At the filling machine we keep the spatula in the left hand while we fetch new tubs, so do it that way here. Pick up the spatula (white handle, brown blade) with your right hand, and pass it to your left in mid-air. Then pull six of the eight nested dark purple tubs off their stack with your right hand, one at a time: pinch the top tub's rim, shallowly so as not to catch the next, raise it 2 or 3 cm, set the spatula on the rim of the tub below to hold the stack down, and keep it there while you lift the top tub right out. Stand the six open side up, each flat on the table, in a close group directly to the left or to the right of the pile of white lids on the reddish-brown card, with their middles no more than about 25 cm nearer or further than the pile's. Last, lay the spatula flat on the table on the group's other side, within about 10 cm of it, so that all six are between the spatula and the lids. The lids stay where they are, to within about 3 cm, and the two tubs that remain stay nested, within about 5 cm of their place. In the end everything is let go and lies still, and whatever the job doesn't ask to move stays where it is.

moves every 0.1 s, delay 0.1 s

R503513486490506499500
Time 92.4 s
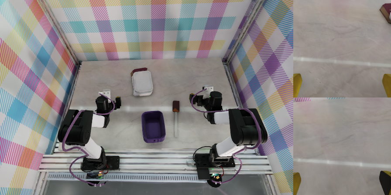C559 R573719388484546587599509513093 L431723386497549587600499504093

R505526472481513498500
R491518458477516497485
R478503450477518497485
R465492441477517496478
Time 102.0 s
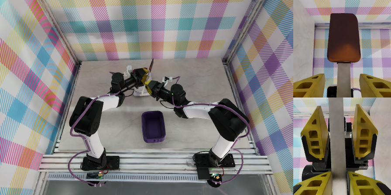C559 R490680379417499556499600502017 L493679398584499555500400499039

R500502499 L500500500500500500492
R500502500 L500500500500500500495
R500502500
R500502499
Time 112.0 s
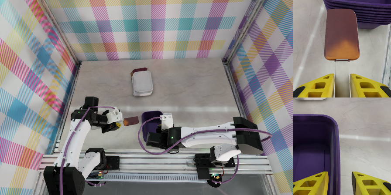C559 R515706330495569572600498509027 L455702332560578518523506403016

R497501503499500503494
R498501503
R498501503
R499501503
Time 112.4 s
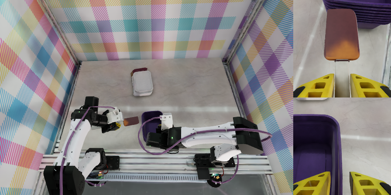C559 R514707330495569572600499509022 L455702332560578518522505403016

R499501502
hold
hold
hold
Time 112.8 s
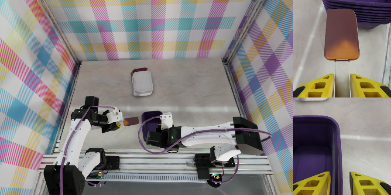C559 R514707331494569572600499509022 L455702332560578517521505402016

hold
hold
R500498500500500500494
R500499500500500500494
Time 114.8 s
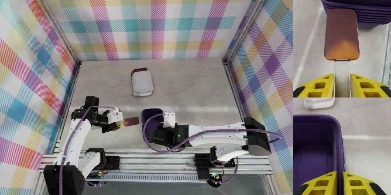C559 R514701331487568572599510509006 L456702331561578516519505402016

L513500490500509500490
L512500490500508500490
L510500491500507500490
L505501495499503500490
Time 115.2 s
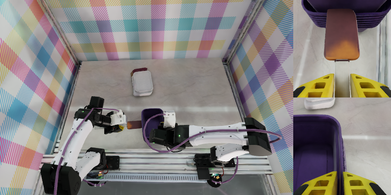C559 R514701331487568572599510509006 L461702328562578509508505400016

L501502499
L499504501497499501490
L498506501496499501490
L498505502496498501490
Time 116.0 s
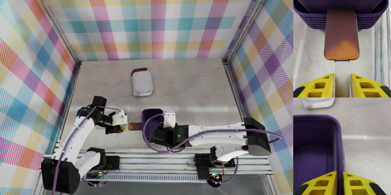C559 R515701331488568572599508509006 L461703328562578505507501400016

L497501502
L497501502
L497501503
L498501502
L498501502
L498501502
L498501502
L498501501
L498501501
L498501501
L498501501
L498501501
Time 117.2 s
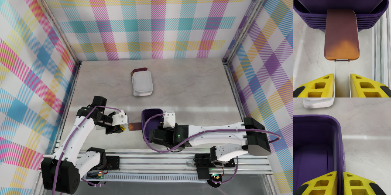C559 R514701331488568572599508509006 L461704328562578505508500400016

L498501501
L498501501
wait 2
R505490500500500496495
R510480499499499492495
R502461501499497493495
R495450503499496494495
R494458516499494495495
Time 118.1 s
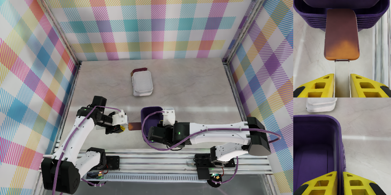C559 R512689331487568572599507511006 L461704328562578505508500400016

R499473527499494493495
R512494548498495492495
R515501562498496494495
R513497575499496499495
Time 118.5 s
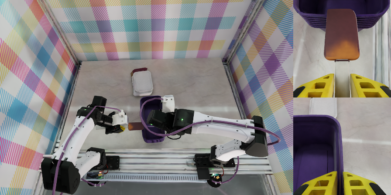C559 R519682349495569572600499508006 L461704328562579505508500400016

R507492580501495504495
R502493581502493505495
R498492583502492505495
R497491585504492506495 L500498500502500500490
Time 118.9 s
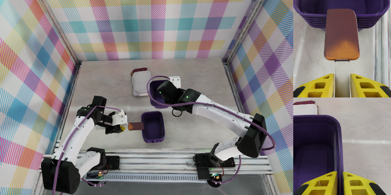C559 R527682372501570571600496503006 L461704328562579505508500400016

R497490587505493507495 L500496500504500500490
R498495587506493507495 L500493499506500499490
R498499588506493507495 L500490499508500499490
R499510586506493507495 L500488499508500498490
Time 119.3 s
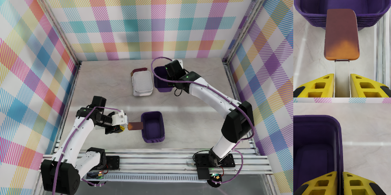C559 R533684399502570571600495501006 L460703328560580509508504400016

R499517585506494507495 L500488500508499496490
R499525581507495507495 L498490502506497495490
R499529580508495507495 L497491504505496494490
R495536564508495507495 L496494504504495494490
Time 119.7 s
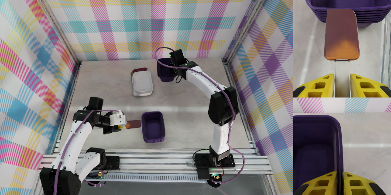C559 R538696424503571570600495500006 L457701330557580517515511402016

R492540552507496507495 L496495504504496494490
R485539530506495506495 L498496503504497494490
R480535519506495506495 L499497502504498494490
R479525511506495507495 L504497499504500494490
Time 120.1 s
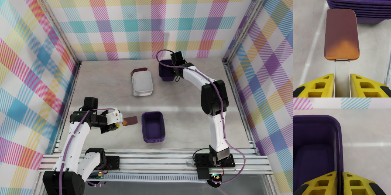C559 R540713434504572569600495499006 L453701333555580523523512404016

R480524506505495506495 L507497497503502494490
R480522504504495506495 L509497496503504494490
R480520502503495506495 L509498497503504494490
R480514502503495506495 L509498497502504494490
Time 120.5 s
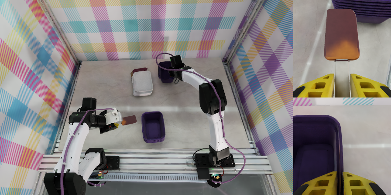C559 R540718434504571570600495499006 L452701333555580525525513404016

R481509502503496506495 L510498497502504494490
R482508502503496505527 L510497497502503494490
R483509501502496505527 L509496498502503494490
R483509501502496505520 L507495499502502495490
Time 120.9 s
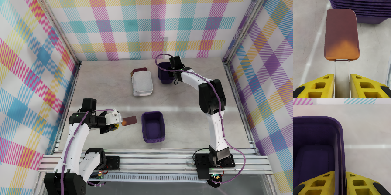C559 R539718435503570571600496500031 L453701332557578525524513404016

R484509501502496505500 L505496500501502497490
R486508501502496505500 L503498500
R490505501501497504500
R495495497500499502500
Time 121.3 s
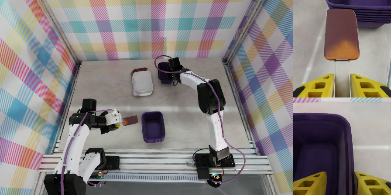C559 R536721434499570571600498503031 L454700332560576525523514404016

R499487493498500501500
R500469489500501501500
R500452486502502502500
R498447469503503502500
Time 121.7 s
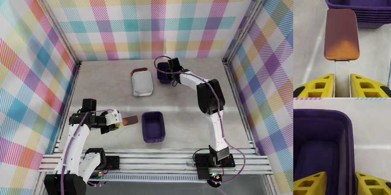C559 R535721433498571570600499504031 L454700332560576525523514404016

R497443455504503502500
R495450434503504501500
R494458424503504500500
R497467417502506499500
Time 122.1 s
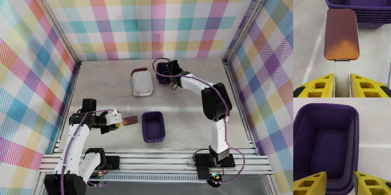C559 R529712415495572570600501507031 L454700332560576525523514404016

R499470418502507498500
R502469420503508498500
R505471419503509498500
R508474418502510497495
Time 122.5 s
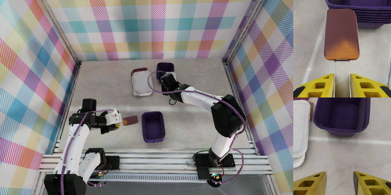C559 R522707387493572569600502509031 L454700332560576525523514404016

R510476418502511497495
R511478419502511496500
R514480419502511496500
R511476423503509497500
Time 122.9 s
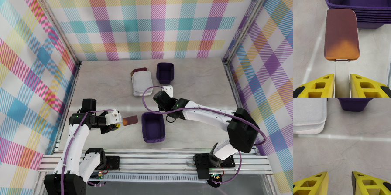C559 R515702360490572569599503510027 L454700332560576525523514404016

R508472428504508498500
R509474441505507497500
R509473453506506498500
R515477472506506497500
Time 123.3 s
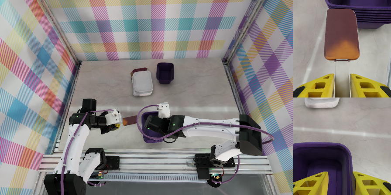C559 R508700335487573567599505514027 L454700332560576525523514404016

R519483484506506495500
R522486497506506494500
R520485504507506495500
R518484507507505495500
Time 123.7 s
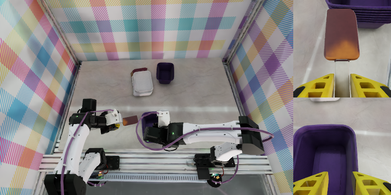C559 R509699329488573567599505512027 L454700332560576525523514404016

R516484508507504495500
R515484508506504495500
R515484507506503495500
R514486507506503495500
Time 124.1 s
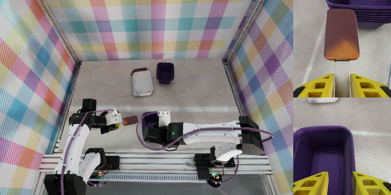C559 R510698330489572569599505511027 L454700332560576525523514404016

R513491505505502495500
R511494503503501496500
R506495502
R503496500
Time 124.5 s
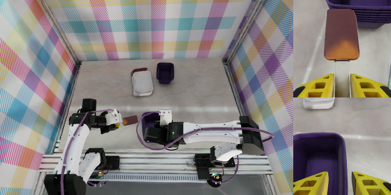C559 R513696331494570572600499509027 L454700332560576525523514404016

R501497500
R500498500
hold
hold
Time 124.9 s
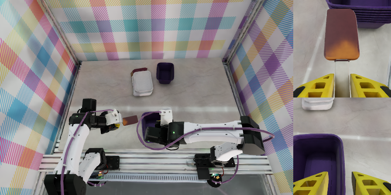C559 R513695331494569572600500509027 L454700332560576525523514404016

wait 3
R496507501500500503500 L501501500
R493514501500500505500 L501502499
R497527501500500504500 L501504500498500500490
R502537501499500501500 L501506500496501500490
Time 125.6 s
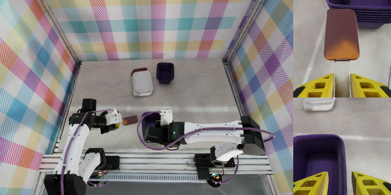C559 R513697331493569572600502509027 L454700332560576525523514404016

R503536500 L502508500495501500490
R501530500499500500500 L502508499494501500490
R498522500 L503506499495501500490
R498518500 L502505499496501500490
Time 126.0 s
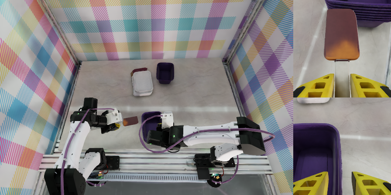C559 R515705331493569572600501509027 L454703332560578520522508403016

R498515500499500499495 L502504499
R499514499499500498495 L501503499
R500514499499500498494 L501502499
R501514500 L501502499
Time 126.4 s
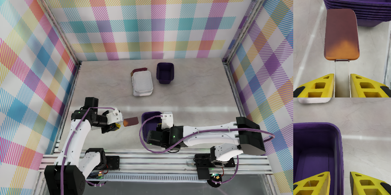C559 R514705331492569572600502509022 L454703332560578518522506403016

R501514500 L501502499
R501512500 L501502499
R500509499 L501502499
R500504500 L501502499
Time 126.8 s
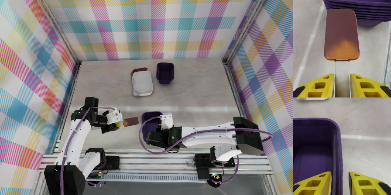C559 R514708331493569572600500509020 L454703332560578518521506402016

hold
hold
hold
hold
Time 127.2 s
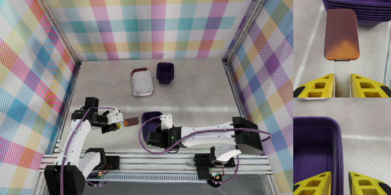C559 R514708331493569572600500509020 L455703332560578518521506402016

hold
R500501499499500500480
R500501499499500500480
R500501499499500500493 L500502499
R500501499499500500495 L500502499
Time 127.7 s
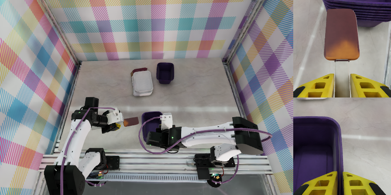C559 R514708331493569572600500509006 L455703332560578518521507402016

R500501499499500500495
R500500499499500500495
R501495499499500501495
R501490499500500503495
R501484499500500506495
R502477499501500509495
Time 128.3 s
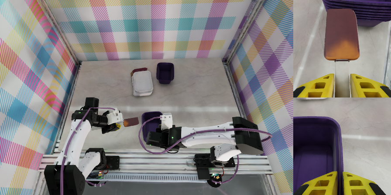C559 R514708331492569572600502509006 L455704332560578518521506402016

R502478500501500508495 L504500497499503500490
R502482501502500506495 L508500495499505500490
R502490501 L512500492499508500490
R502493501 L513499491500509500490
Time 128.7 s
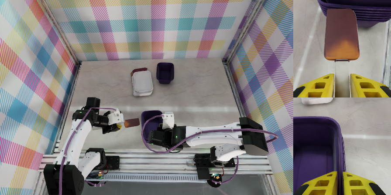C559 R514705331488569572599507509006 L457704331561578514516505401016

R502492501 L512499491500508500490
R503493501 L510499492500507500490
R502493501 L505500496499504500490
R502494501 L502501499
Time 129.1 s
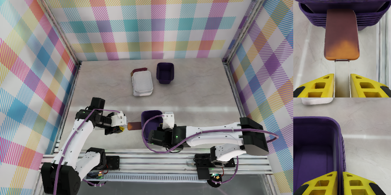C559 R514704331488568572599508509006 L460704328562578509507505400016

R502496501 L499503501497500500490
R502498501 L499504501497500500490
R502499501 L498504501497499500490
R501499501 L499502501498500500490
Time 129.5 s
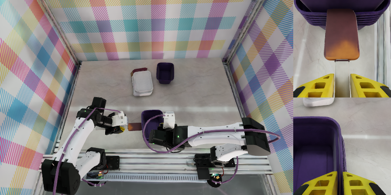C559 R514703331487568572599509509006 L461705328562579506507502400016

L499502501
L499502500
L498501500
L498501500
